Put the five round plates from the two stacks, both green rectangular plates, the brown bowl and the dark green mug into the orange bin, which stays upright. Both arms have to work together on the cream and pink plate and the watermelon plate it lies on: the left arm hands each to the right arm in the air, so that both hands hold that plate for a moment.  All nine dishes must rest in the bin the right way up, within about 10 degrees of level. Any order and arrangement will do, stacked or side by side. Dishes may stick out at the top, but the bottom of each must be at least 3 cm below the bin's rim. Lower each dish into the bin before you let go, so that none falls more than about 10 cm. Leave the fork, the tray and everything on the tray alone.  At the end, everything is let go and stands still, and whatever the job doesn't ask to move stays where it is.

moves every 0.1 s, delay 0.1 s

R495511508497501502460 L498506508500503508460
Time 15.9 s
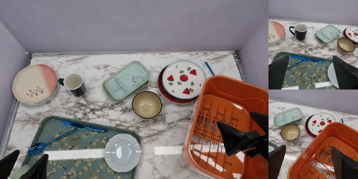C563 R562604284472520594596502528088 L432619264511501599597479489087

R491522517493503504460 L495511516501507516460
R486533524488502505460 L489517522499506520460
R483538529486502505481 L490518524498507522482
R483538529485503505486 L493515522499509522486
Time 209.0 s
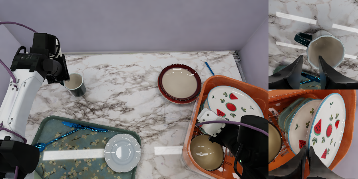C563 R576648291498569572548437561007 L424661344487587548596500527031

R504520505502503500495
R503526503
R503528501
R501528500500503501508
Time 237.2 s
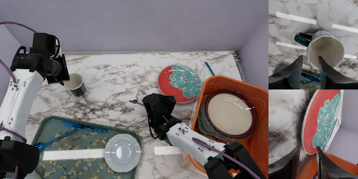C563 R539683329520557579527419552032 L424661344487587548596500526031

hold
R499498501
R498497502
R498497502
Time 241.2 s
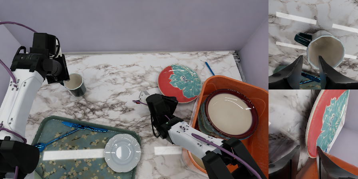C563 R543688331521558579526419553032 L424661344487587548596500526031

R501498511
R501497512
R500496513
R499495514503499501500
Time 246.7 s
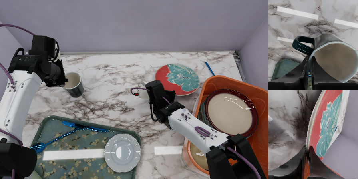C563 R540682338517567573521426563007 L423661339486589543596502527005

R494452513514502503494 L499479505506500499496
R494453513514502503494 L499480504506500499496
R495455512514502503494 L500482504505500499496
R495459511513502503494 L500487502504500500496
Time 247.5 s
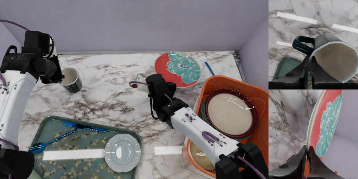C563 R538668342515556581526418552007 L423654340486587548596500527005

R502512498497500498494 L501507501
R501512498497499498494 L501507501
R501512498497499498494 L501507501
R501512498497499498494 L501507501
R501512498497499498494 L501507501
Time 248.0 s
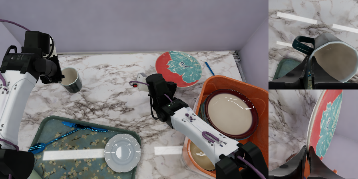C563 R538667342516556581526418551007 L423654340486586548596500527005

R501512498497499498494 L501507500
R501511498497499499494 L500506500
R501511498497500499494 L500506500
R501509498 L500505500
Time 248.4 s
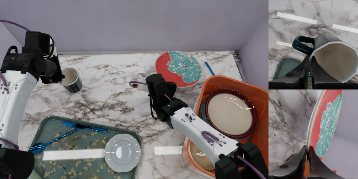C563 R538668342516557581525418552007 L423655340486586548596500527005

R501507498 L500504500
R501504498 L500504500
R500502499 L500504500
R500501499 L500503500
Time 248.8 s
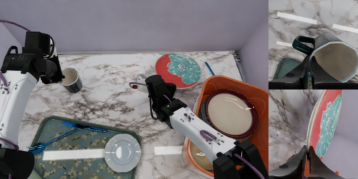C563 R538670342516558580524419553007 L423655340486587548596500527005

L500503500
R502491495496500499494 L513498494499498500496
R503481491493499497494 L525492487499496500496
R503480492493499498494 L524491487499496500496
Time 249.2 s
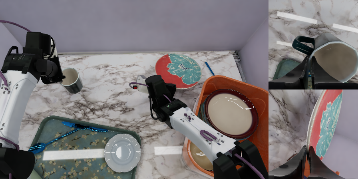C563 R539672340518561578522421557007 L424656340486587548596500528005

R499461496495499500494 L534490482500496500496
R495445501498499502494 L537487479501496500496
R493436502499499504494 L536485478502495501496
R493431502501498505494 L537480479505495501496
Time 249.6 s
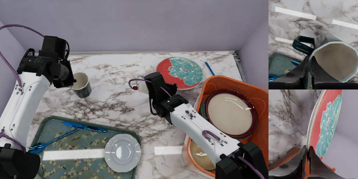C563 R539665340519565573520424562007 L436661335486589543596502527005

R494433499500498506494 L537478480507495500496
R495435497499497506494 L536481480507494500496
R497447495500498506494 L523481487507494500496
R506453490501498506494 L524485489506494501496
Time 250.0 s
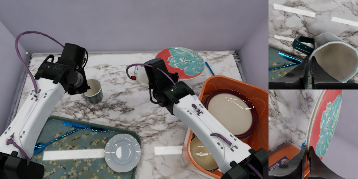C563 R537649342515566574521425563007 L449661329486589543596502527005

R515461482500497506494 L525490487505494501496
R521459476500496507494 L529493483504494502496
R529456471501497508494 L537494480503496502496
R536456468502497507494 L540492480503496501496
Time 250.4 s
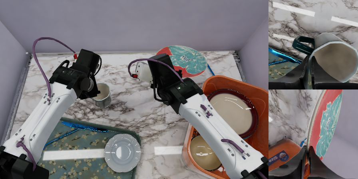C563 R540644337511569572522428566007 L458665326485590542596503528005

R536462468501497506494 L537491482503496501496
R535472466499496505494 L532493483502495502496
R532479465497495505494 L529495485501495503496
R530485464496494504494 L528496487501496504496
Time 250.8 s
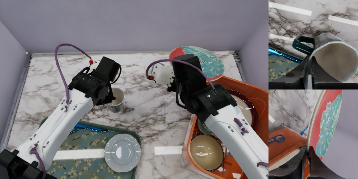C563 R552637328509570571525429566007 L471665321487589543596501527005

R520487473497494504494 L518495492501496504496
R519486472498494504494 L513495493502496503496
R519485471499494504494 L509494495502496503496
R524487465498493505494 L509493497502497503496
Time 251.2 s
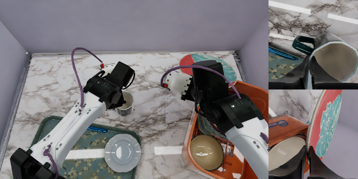C563 R560636320506573568524433570007 L479666319487590543596501527005

R519486472499495504494 L507493498502497503496
R520485472500495504494 L504493498502498503496
R519487472500494504494 L499492497502498503496
R522491467499493505494 L497490499502498503496
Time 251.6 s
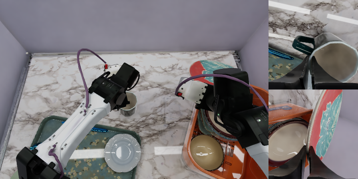C563 R568634311505575566525435572007 L482667318487589543596501527005

R525491462499494505494 L496491499502498503496
R526489462500495504494 L496490499502498503496
R521490465501494504494 L496490499502498503496
R516495469502494504494 L496490499502498503496
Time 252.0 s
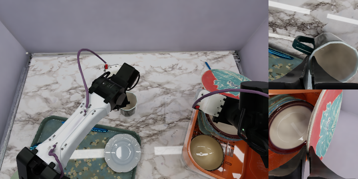C563 R579632300504576565526437573007 L482667318487589543596501527005

R511500475503495504494 L497491499502498503496
R507503479503495503494 L498493499502498502496
R503502485503495503494 L499496499
R499498493504495504494 L499498499
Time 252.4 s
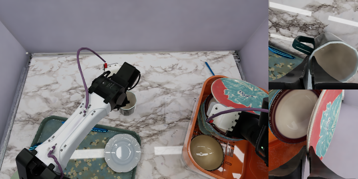C563 R585634291504576564526437573007 L481665318484588544596503528005

R497499497504496504494
R495501500504496504494
R494503500503496504494
R495501502504497504494
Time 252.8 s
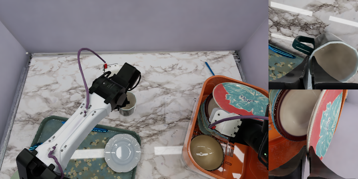C563 R586637289504578563526439574007 L481665318483588544596504529005

R495498503505497504494
R496497504506497504494
R496496504507497503494
R495494506507497503494
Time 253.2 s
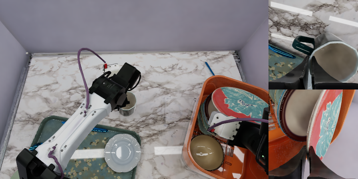C563 R587640287504579561527440575007 L481665318483588544596504529005

R494492507507497503494
R494489509507497503494
R494489509507497504494
R494490509507497504494
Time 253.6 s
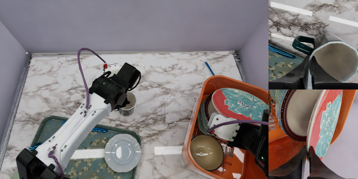C563 R587640287504579562527440575007 L481665318483588544596504529005

R494490508507497504494
R494490508506497503494
R496492506505498502494
R497496504503499501494
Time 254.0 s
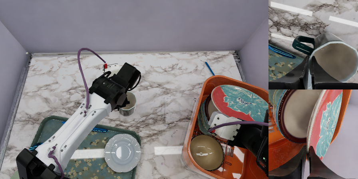C563 R585638288501575566527437572007 L481665318483588544596504529005

R499498502
hold
hold
hold
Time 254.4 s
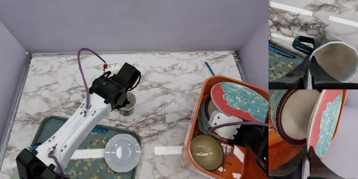C563 R585638289500574567527436572007 L481665318483588544596504529005

hold
R501505502501500500494 L502504502501501499496
R502509505503500500494 L504509504501502498496
R502516505 L504513503
R503518505 L502518499
R502517504 L499518496497502500496
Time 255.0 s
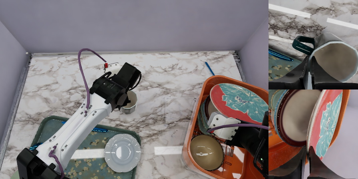C563 R585643289501574567528435571007 L482667320485587546596501529005

R502514504 L498516495497502501496
R500512502503500500508 L499510495497502500496
R499516498 L499508494497502500496
R498520495 L497508493496501501515
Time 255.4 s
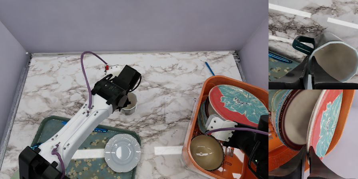C563 R586646289501572570527433569007 L482669320485588546596502528005

R497523494 L497508491496501501515
R496526492497500501500 L496503490495501501513
R496529491495501501500 L495499488494502502500
R496533488493501501500 L495498487493501503500
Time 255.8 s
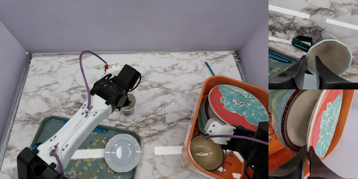C563 R586649289501568573527429565007 L482667320486587548596500528019

R495536486492501501500 L495496486492502504500
R495531487491501501500 L497493488493502503500
R496526488491501501500 L498494490493503503500
R497524487489501502515 L488494486494503500500
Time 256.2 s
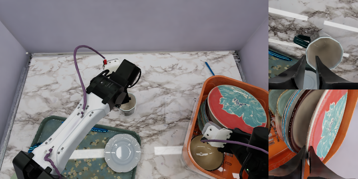C563 R586653288502567574526428565007 L483658322488585551596497528019

R497524486489501502515 L477493481495504497500
R497524486489501502512 L477503479493504498500
R496523484488501502500 L472496480496505496540
R496520482488501502500 L471494483499505495540
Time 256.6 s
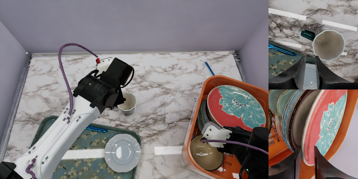C563 R586653288502567574526428565022 L478650318492584553596492527029

R495518479488501502500 L467501477497506495540
R495517477487501502500 L464500476498506495514
R495517476487501502500 L466499478500506495509
R495516476486502502500 L466500477500507495500
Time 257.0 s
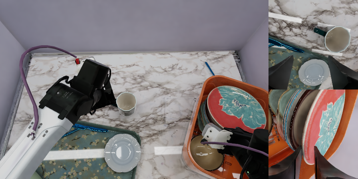C563 R585652286501567574526428564022 L466644312498582557596485525070

R496517479486502502500 L478508482498507497500
R497513478487503502500 L478509482499507497500
R498507477488505502500 L477511481499507498500
R498502475489506502500 L470512476499508498500
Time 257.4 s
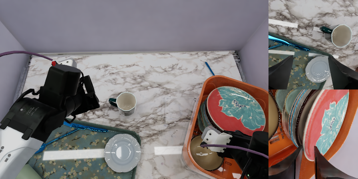C563 R585652283502569572527430566022 L457638306503578562595479522070

R498503477490505502500 L476510482499507499500
R489507482488506503500 L477508482500507499500
R480515485484506505500 L478510481499507499500
R471513490483506506500 L472514477498507499500
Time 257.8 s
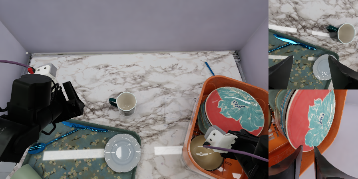C563 R582643284502563578528425560022 L447633301506573568595475518070

R480516488483507505500 L477515482497506500500
R480520489482508507500 L481514484497506500500
R476522490481508508500 L485515486496506500500
R466518494482507511500 L481518485495505500500
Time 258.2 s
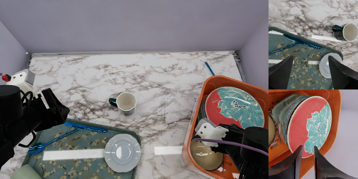C563 R573640287499564577534428561022 L438629296506568573595474517070

R470518493483506509500 L483519487494504500500
R471521493482507510510 L492521490493504500500
R471523493481508510510 L501526494491504500500
R464522496480507511508 L503531497490503499500
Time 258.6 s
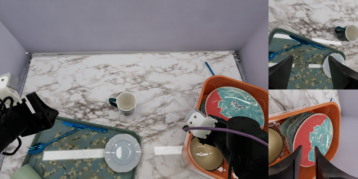C563 R562636292492565576543434561031 L432625293505565576595473517070

R470525494481506508500 L503532497489503499500
R470528492480507508500 L503531497489503499500
R469529492480507509500 L503529498490503499500
R463528496479507511500 L503529498490503499500
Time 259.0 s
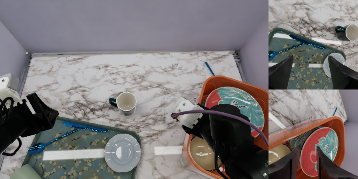C563 R550635296485566574552442563031 L433626293505566575595473517070

R471529493480506508500 L503527498490502500500
R470532492479506508500 L502520499493502500500
R467535491478506509500 L501510498496501500500
R460535494478506511500 L501503498
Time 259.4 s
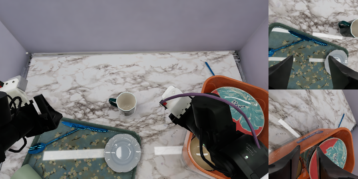C563 R540635301480567571561451563031 L433633293507572569595474518070

R469535491479505508500
R469537490478505507500
R467536491478506508500
R459536495478506509500
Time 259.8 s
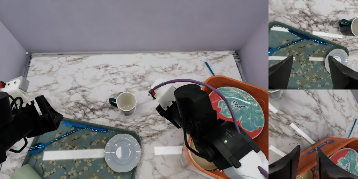C563 R529638305474569568568463563031 L433634293507572569595474518070

R470538490479505506500
R470540489478505505500
R469539489478506506500
R461538493477507507500
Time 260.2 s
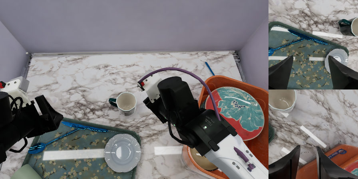C563 R518641309469571564574475563031 L433634293507572569595474518070

R458544492476507506500
R459548491475506504500
R462548489475506503500
R463546488476506502500
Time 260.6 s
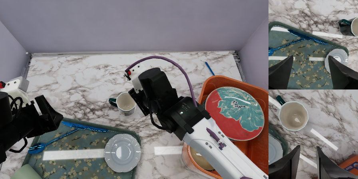C563 R504646314464572560578488561031 L433633293507572569595474518070

R466546487477505500500
R470545485477505498500
R481543481479504496500
R487542480480503494500
